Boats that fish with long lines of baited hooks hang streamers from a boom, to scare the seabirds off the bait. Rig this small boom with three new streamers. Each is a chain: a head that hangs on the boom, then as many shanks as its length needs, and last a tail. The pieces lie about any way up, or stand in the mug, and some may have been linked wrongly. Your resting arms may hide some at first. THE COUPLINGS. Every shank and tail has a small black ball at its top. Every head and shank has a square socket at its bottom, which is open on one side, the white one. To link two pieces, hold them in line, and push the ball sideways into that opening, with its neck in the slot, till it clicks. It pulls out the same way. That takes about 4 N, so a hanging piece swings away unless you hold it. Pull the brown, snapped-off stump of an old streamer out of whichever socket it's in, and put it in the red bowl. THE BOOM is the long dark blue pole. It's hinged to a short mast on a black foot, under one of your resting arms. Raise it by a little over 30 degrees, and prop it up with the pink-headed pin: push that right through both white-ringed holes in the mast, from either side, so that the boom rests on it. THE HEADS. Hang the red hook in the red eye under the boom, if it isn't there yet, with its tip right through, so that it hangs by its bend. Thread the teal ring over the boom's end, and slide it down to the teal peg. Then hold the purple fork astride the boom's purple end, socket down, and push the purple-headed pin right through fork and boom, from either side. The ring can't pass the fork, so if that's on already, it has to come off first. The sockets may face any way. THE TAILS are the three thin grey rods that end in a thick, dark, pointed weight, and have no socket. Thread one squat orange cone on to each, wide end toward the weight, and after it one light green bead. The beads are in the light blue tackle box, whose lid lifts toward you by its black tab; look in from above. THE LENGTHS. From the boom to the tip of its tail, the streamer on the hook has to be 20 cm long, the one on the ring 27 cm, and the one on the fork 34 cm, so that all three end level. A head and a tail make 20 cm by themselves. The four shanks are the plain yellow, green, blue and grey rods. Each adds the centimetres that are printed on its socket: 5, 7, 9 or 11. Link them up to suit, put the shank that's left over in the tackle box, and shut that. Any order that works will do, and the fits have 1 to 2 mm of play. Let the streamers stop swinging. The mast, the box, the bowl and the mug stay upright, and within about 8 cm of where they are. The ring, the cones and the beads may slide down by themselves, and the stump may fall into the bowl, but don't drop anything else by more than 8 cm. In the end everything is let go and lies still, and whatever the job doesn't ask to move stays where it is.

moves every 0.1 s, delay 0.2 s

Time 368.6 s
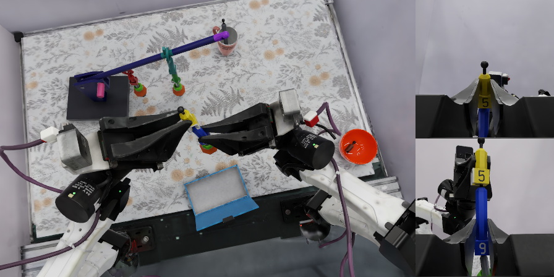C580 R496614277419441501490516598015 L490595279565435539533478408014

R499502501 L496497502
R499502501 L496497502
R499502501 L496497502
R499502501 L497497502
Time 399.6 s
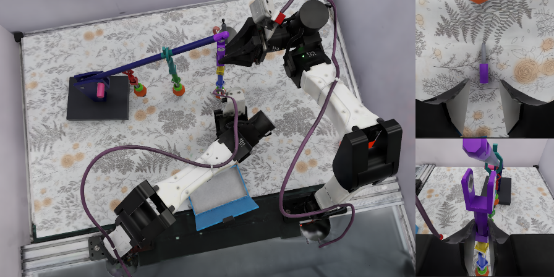C580 R504647329402499481481500598015 L514708300489578561598500518040

hold
hold
hold
hold
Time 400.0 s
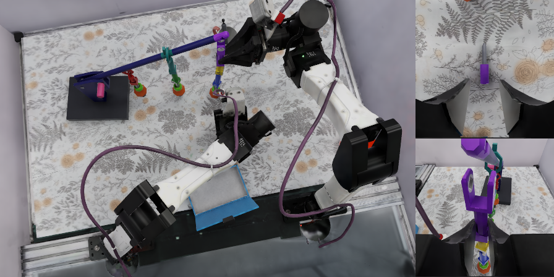C580 R504648329402499481481501598015 L514708301489578562598500518040

hold
hold
hold
hold
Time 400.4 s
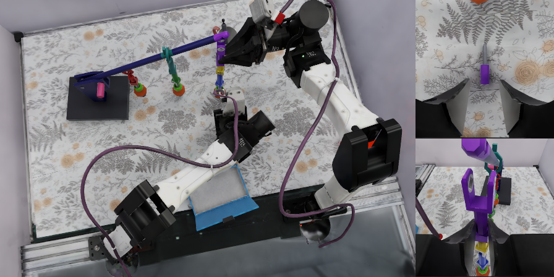C580 R504647329402499481481500598015 L514708301488578562598500519040

hold
hold
hold
hold
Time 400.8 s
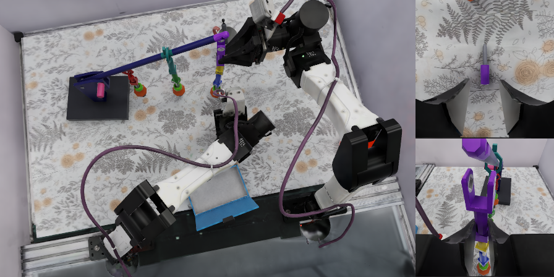C580 R504647329402499481481500598015 L514708301488578562598500519040

hold
hold
hold
hold
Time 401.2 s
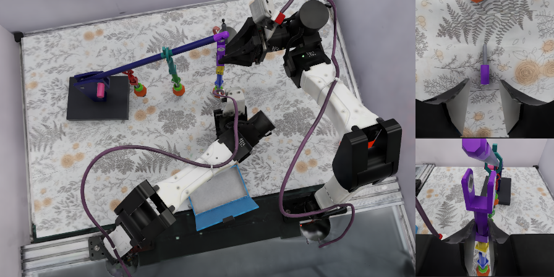C580 R504647329402499481481500598015 L514708301488578562598500519040

hold
hold
L502502501500500499500
L504503502501500498500
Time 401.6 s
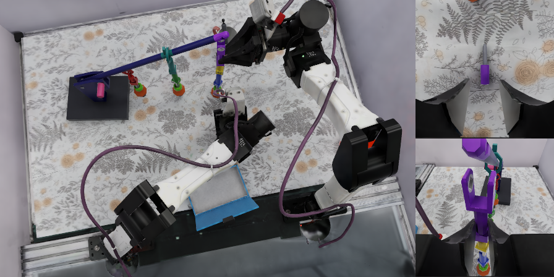C580 R504647329402499481481500598015 L514708301488578562598500519040

L506508503502500497500
L508513505503500496500
L506520504502500497500
L503526501
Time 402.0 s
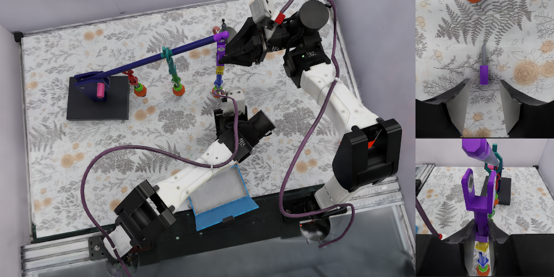C580 R504647329402499481481500598015 L514708301489577563598498519040

L500527499499500501500
L497526497498500502500
L498518498
L499512498
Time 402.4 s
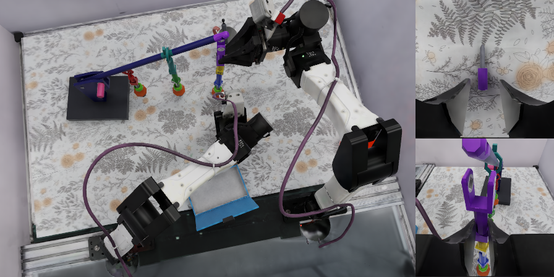C580 R504647329402499481481500598015 L514715301489578562598500519040

L500507499
L501506500
L500506500
L500506500
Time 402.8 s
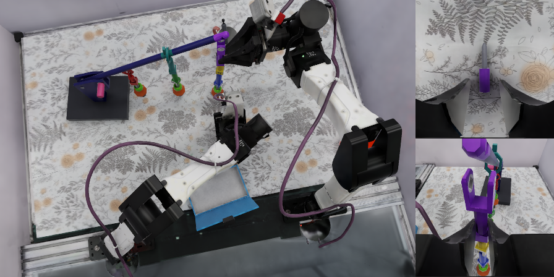C580 R504647329402499481481500598015 L514716301488578562598500519040

L500506500
L500505500
L500503500
hold
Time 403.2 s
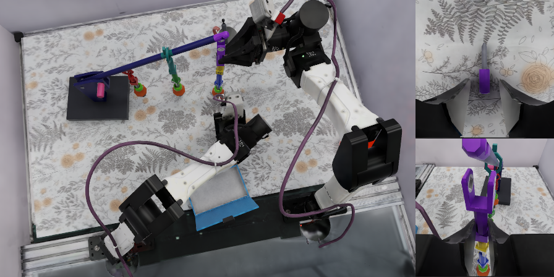C580 R504647329402499481481500598015 L514717301488578562598500519040

hold
hold
hold
hold
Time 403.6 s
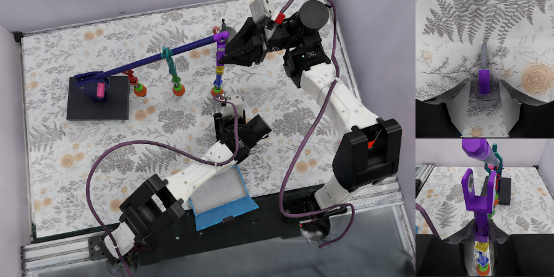C580 R504647329402499481481500598015 L514718301488578562598500519040

L500499499500500499460
L500499500500500499460
L500499500500500500474
L501499499500500499488
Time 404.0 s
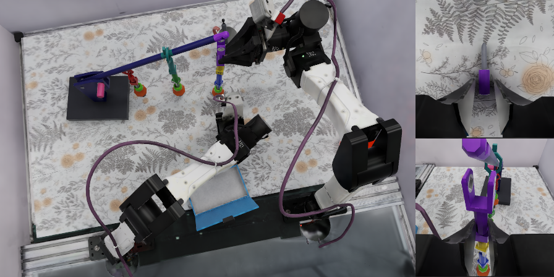C580 R504647329402499481481500598015 L514718301488578562598500519013

L501498499500500499488
L501498500500500499488
L500499500
hold
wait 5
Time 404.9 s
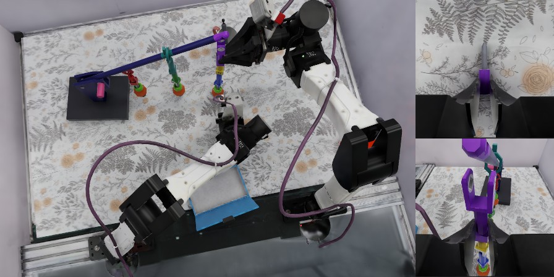C580 R504647329402499481481500598015 L514718301488577562598500519013

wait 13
L499498499500500501490
L497497499
L495491498499500502490
L493485498
L494470498499501498490
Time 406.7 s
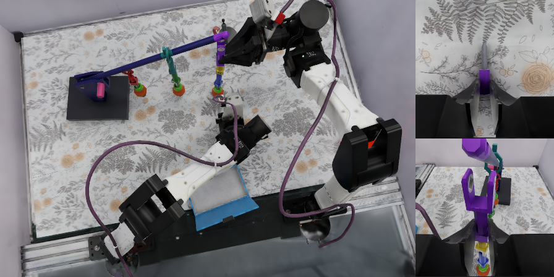C580 R504647329402499481481500598015 L514718301489578562598499518013

L497456500500502495490
L499435503502503488490
L498422507503504484490
L494412509504504480490
